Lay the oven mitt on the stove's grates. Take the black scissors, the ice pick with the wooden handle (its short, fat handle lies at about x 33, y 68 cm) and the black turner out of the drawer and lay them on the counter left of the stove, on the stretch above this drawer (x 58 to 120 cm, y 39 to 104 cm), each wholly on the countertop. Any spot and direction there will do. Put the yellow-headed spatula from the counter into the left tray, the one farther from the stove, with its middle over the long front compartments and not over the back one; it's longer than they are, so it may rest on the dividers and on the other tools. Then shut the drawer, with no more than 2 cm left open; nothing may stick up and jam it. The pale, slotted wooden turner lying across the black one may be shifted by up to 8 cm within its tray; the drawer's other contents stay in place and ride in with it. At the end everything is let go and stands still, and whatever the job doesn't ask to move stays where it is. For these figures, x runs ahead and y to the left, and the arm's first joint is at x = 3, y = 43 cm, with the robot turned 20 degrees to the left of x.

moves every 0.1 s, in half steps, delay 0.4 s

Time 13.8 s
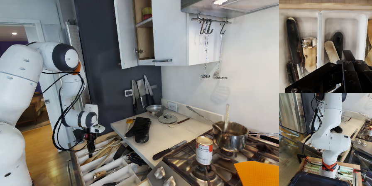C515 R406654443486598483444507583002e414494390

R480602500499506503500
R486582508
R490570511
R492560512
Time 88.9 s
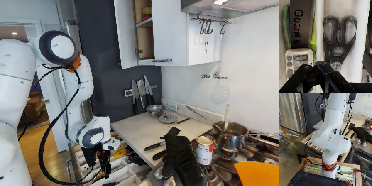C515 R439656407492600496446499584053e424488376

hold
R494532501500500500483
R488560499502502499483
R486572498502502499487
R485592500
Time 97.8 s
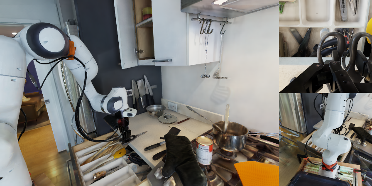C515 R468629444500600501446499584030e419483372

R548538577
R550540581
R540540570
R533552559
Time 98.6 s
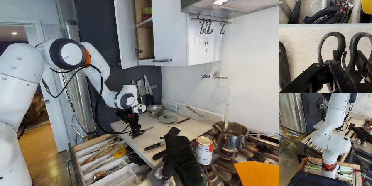C515 R483629460500600502447499585030e428493380

R503552527
R502550523
R500548520
R500548520
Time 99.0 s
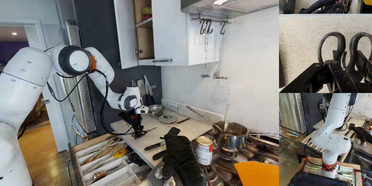C515 R486634464500600502447498585030e431499384

R500548520
R498546521
R497542519
R495536518
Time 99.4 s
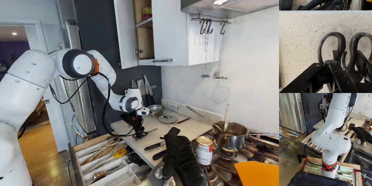C515 R487637465500600502447498585030e433502385

R494532516
R496530515
R495530513
R495530513
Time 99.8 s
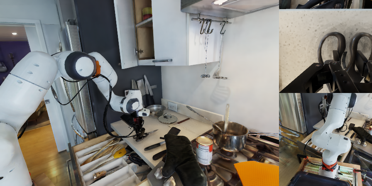C515 R488640466500600501447499585030e434503387

R493528514
R497520512
R500510509
R504502505
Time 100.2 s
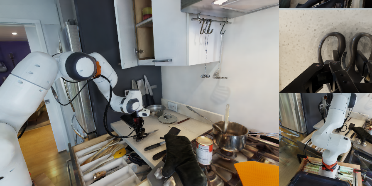C515 R488640466500600501446499584030e434504387

hold
hold
hold
R496498500
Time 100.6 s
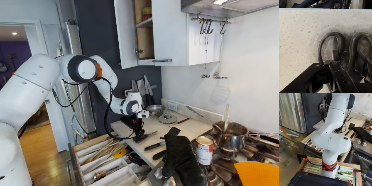C515 R487644468500600500445500584030e434506389

R496498500
R495498498
R495498498
R497498497
R497498497
R497498497500500500514
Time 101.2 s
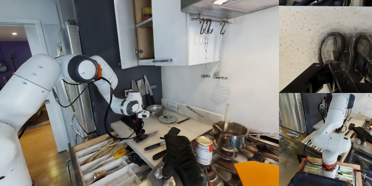C515 R488644468501600501446499584030e434507389

R497498497500500500508
R497498497500500500508
R497498497
R497498497
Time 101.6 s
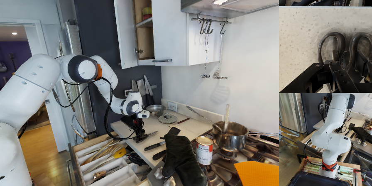C515 R488644468500600501446499584030e434507389

R497498497
R497498497
R497498497
hold
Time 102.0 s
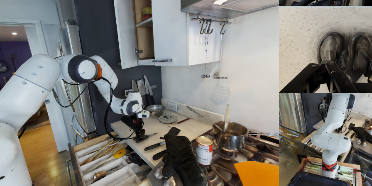C515 R488644468501600501446499584038e434507389

hold
R499476498
R499458498
R471434480503500503500
R440418459503500507500
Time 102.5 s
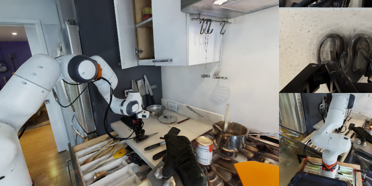C515 R487644468500600501446499584038e433506389

R416434441504500509500
R405454431504498509500
R405474427504496509500
R430490442505496506500
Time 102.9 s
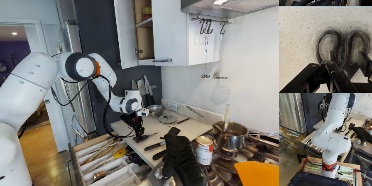C515 R486639468501600503446498584038e432503387

R434496446504496505500
R435498448504496505500
R425498446505496506500
R442496458504496505500
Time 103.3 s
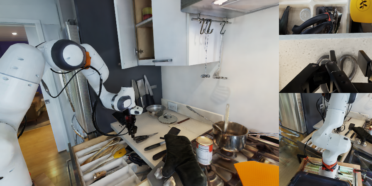C515 R474632461496600505448494585038e427493380

R443500456506496504500
R441504457506496504500
R432510452507496506500
R448506462506496504500
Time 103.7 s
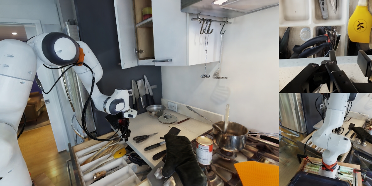C515 R463633453493600506448491585038e423488376

R450516463506496504500
R451528465506496504500
R449538466507496506500
R450554468507496506500
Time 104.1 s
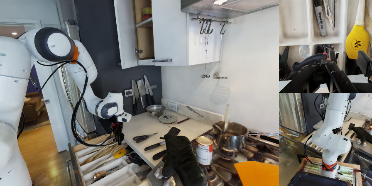C515 R453635447491599508448488585038e420485374

R458564475507496506500
R466570483507496506500
R480556496507496506500
R487552501507498506500
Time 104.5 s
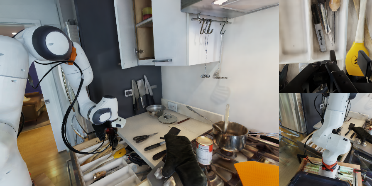C515 R444639441489599510448485584038e420484373

R494548507506498504500
R494544507506498504500
R495542509504496505500
R495538509504496505500
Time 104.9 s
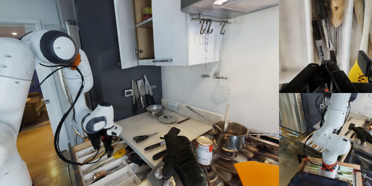C515 R438647436487598512448483584038e424487374

R500534509503498503500
R500530511
R501530513
R500528511503496503500
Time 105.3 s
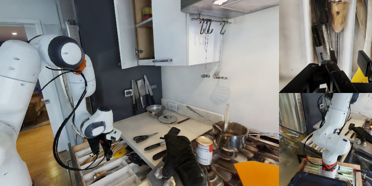C515 R435652435485598513449481584038e427490376

R503526512503496503500
R504522514
R507516515
R509514516
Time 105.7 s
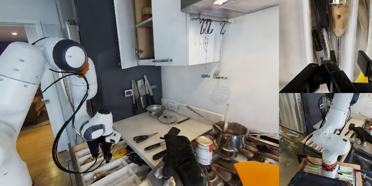C515 R434655434485598514449480584038e430492377

R510512517
R510510517
R509510516
R507510515
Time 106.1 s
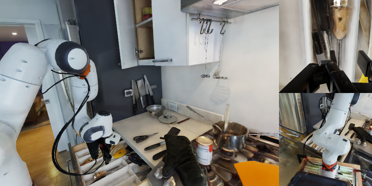C515 R433656434484598514449480584038e431494378

R504506509
R500504504
hold
hold
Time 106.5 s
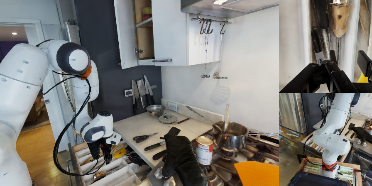C515 R434657435484598515448479583038e432495378

R499496498
R501496497
R501496497
R501496497
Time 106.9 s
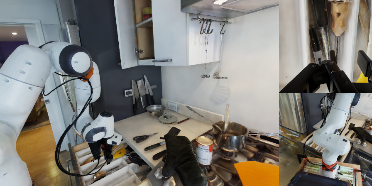C515 R435658436483597515448478583038e433496379

R501496497
R501496497
R501496497
R499524503500502500476
R495550509500502500476
R493576514500502500480
R493592519500502500490
R496586520
R497580519
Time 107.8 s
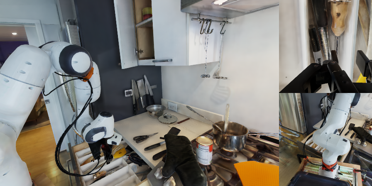C515 R435659436483597515448478583029e434497379

R499570518
R502556514
R501550513
R500546511
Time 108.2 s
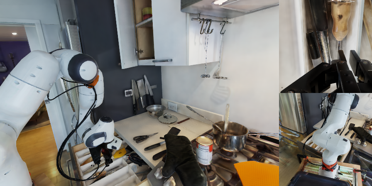C515 R433667437483597515449478583014e437504384

R501542508
R501536506
R502534504
R502534504
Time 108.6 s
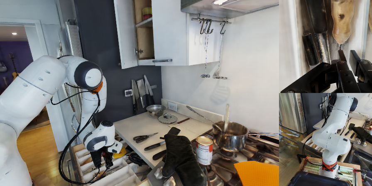C515 R433673439482597516450477584014e439510387

R500536504
R500536504
R500532504
R500526504
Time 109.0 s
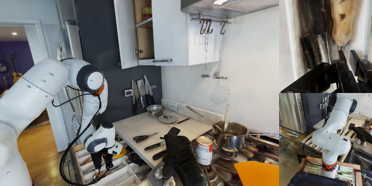C515 R432676440482597516450477584014e440513389

R500522504
R500518504
R499516503
R499512503
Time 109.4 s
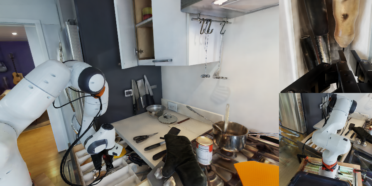C515 R432678440482597516450477584014e440515390

R499506503
hold
hold
R499496503
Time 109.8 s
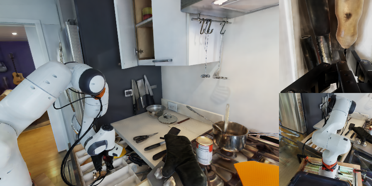C515 R432680440483597515449478583014e440516391

R499496503
R499496503
R499496503
R499496503
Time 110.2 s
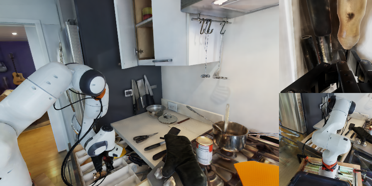C515 R432681440484597515448478583014e440517392

R499496503
R499496503
R498496501
R498496501500502500487
R498496501500500500487
R498498501500500500490
R500498496
R500498496
